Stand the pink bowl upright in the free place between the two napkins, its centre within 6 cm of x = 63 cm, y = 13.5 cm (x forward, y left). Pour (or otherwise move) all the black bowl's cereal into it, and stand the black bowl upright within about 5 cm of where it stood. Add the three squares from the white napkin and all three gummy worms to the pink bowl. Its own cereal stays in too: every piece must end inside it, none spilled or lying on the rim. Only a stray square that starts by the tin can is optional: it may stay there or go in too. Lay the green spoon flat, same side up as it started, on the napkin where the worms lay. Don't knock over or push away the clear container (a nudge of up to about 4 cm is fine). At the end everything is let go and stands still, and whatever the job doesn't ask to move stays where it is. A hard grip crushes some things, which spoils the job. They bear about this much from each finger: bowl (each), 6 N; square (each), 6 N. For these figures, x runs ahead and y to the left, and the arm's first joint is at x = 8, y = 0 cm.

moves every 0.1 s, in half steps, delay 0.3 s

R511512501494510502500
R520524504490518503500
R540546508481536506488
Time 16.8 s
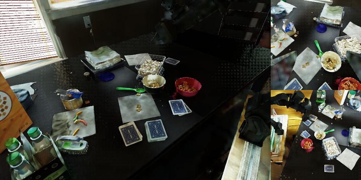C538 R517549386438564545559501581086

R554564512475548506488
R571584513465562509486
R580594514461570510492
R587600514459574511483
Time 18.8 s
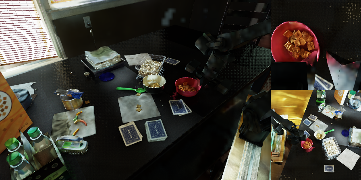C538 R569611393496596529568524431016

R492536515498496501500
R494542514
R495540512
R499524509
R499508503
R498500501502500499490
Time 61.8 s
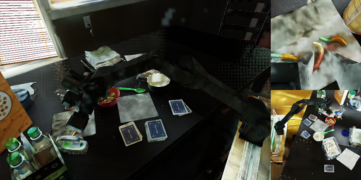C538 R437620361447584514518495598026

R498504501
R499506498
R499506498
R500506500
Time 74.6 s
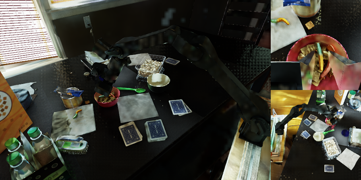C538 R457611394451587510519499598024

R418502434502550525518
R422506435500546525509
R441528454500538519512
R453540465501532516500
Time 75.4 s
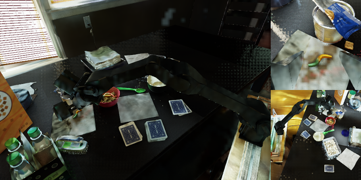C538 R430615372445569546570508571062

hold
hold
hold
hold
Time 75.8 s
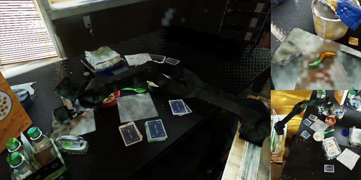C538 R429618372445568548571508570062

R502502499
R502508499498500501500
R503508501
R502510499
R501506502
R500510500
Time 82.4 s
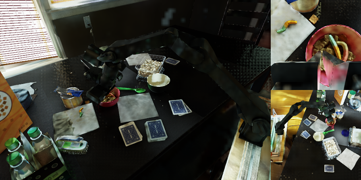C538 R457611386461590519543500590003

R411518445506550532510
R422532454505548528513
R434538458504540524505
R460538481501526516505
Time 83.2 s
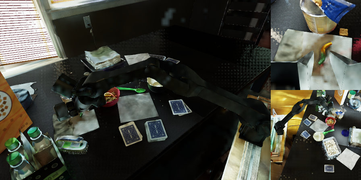C538 R434617371452574548580514559027

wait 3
R499510498
R499518498
R497518499
R498520501
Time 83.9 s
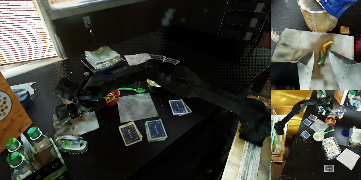C538 R434619371452573549580514558027

R500512500499502498479
R501504497499500498479
R501500502500500500491
R501504502
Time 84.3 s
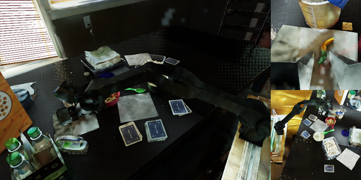C538 R433622371452573549580514558021

hold
hold
R502488499
R503472501
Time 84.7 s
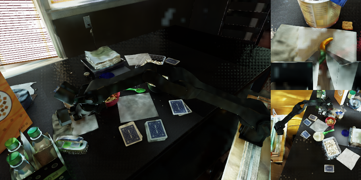C538 R433622371452573549581514558009

R500462500
R500462500
R500480500
R500494500
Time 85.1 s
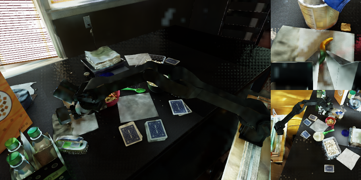C538 R434620371453574549581514558009

hold
hold
hold
hold
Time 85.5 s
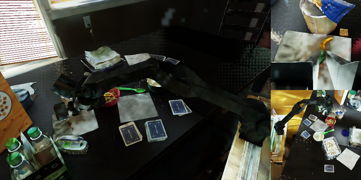C538 R433616371452573549581514558009

R515494508498498494500
R530488514495494491500
R558478530492486482500
R577468538489480474500
R594464543486476469500
R600464548485476467500
R591490540486476469500
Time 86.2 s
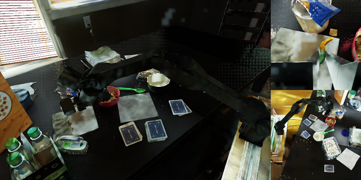C538 R441612375457579542578509562009

R579512535487478473500
R542532520493488483500
R516538505495494491500
R501522497
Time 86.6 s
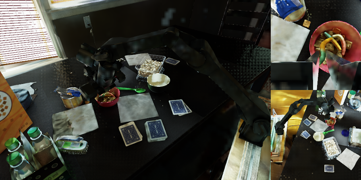C538 R458607384468590529569502572009

R499508498
hold
hold
hold
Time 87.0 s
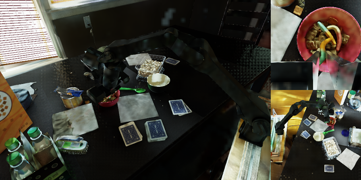C538 R464613385474594523565500576009

hold
R501498502502500499521
R501498502502500499521
R504484507502496499513
R509468514502492499500
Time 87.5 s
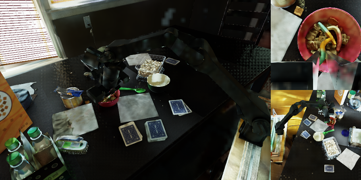C538 R463613385473594523565500576009

R531470551503482497500
R548482583506474494500
R560504602508468491500
R560514607508470491500
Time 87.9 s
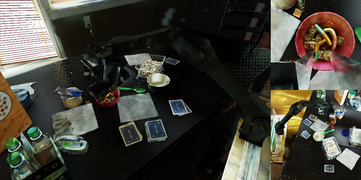C538 R465609388473594523562498579029

R549536587504474492500
R537548570504478494500
R519552534503486497500
R508546510501494497500
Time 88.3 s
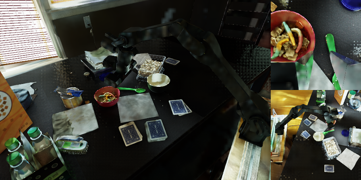C538 R475609405473594520546494589029

R500524500
R498508501
hold
hold
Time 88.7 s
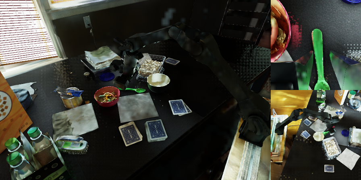C538 R480619414473594519536492593029

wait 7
R502502499
R502506499
R501510497
R501508497
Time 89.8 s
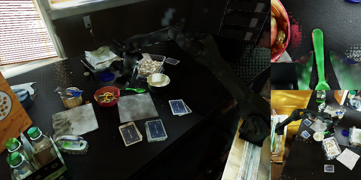C538 R479619414473594519536492593029

R504508499500498500500
R502508499
R500508500
R500508500
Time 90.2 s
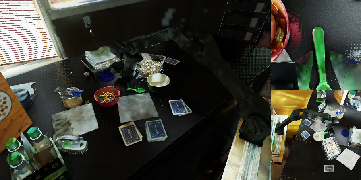C538 R480621414473595519536492593029

R500512500
R500508500
R503508501
R503508501
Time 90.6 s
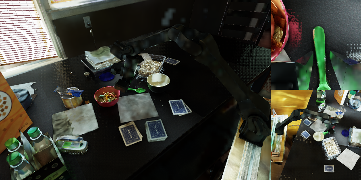C538 R480622414473594519536491593029

R500508500
R500508500
R503508501
R502508499
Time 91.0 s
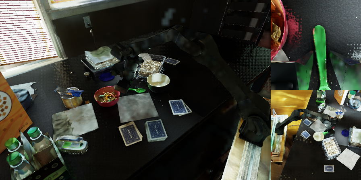C538 R480623414473594519536492593029

R502510499
R500500500
R500500500
hold
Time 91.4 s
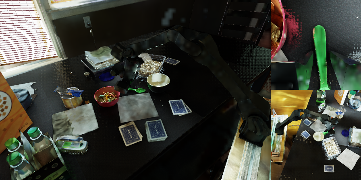C538 R480624414473594519536491593029

hold
hold
hold
R502504499500500500484
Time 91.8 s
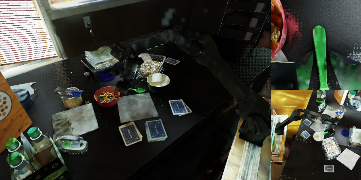C538 R480624414473594519536492593029

R500502500500500500484
R503502501500500500494
hold
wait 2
R501500502500500500507
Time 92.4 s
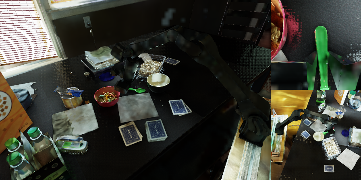C538 R479624414472594519536492593016

hold
R500492500
R500484500
R500468500
R498452501
R498464501
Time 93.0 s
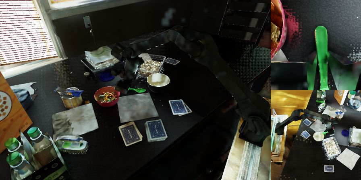C538 R480624414473594519536492593016

R500486500
hold
hold
hold
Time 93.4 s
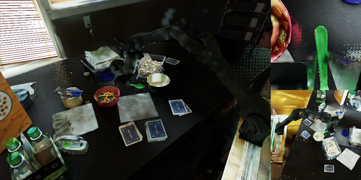C538 R480618414473594519536492593016

hold
R491480492501498504500
R490466489500496506500
R462458462500490513500
R437458436501488516500
R418468415501486516500
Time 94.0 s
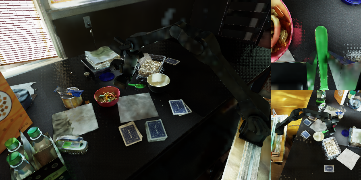C538 R479616413472594519535492593016

R412476409499488517500
R408478406500488519500
R409478407500488519500
R410478409500486519500
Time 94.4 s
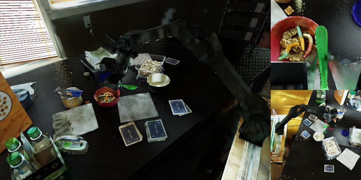C538 R467609400461590517528494596016

R410478409500486519500
R412480409500488519500
R413482413499488517500
R422502422501490515500
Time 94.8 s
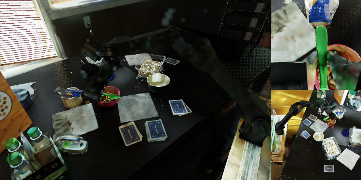C538 R448605382448584513519497598016

R435520435501490515500
R458542461501494508500
R471552476
R484550490
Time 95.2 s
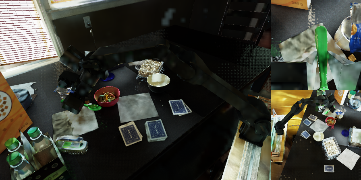C538 R432604365438578508511499599016

R492548496
R497540499
R498536501
R500520500
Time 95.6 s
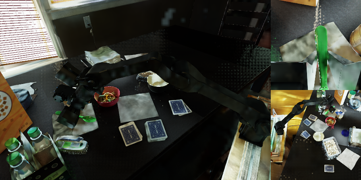C538 R427614360436576507509499600016

R500508500
hold
hold
hold
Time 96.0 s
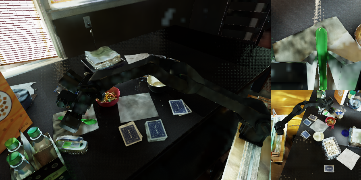C538 R427619360436576507509499600016

hold
R501500502501500502514
R500498500501500502514
R500500500500500500508
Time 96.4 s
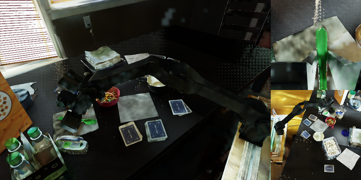C538 R427619360436576507509499600016

hold
R500482500
R504470499
R532452500499502496500
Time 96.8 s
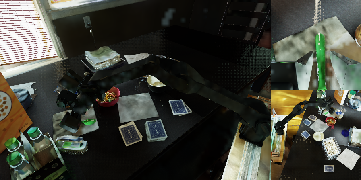C538 R427619360435576507510499600029

R558442504498506492500
R587448508498508488500
R602454509497510484500
R609456507497510484500
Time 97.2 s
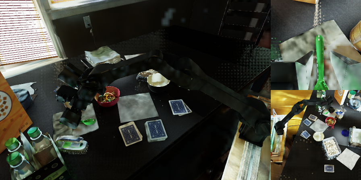C538 R430612360437577507510499599029

R610454509497512484500
R597458507496510487500
R586462506496510489500
R560474504498506492500
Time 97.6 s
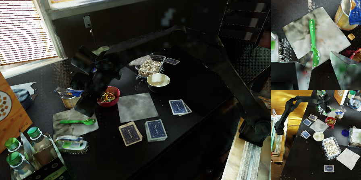C538 R450601362445583510518499598029

R541482504500504494500
R519494500
R508498499
hold
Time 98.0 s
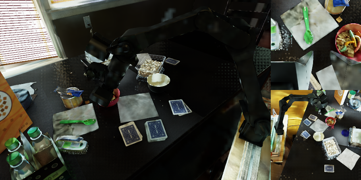C538 R465594363452587512524500597029

hold
hold
hold
hold
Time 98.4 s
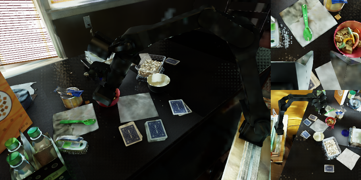C538 R467594363453588512524499597029

hold
hold
hold
hold
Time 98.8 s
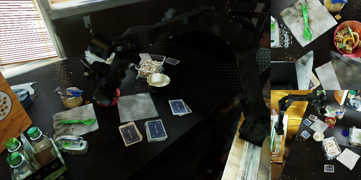C538 R467594363453588512524499597029

hold
hold
hold
hold
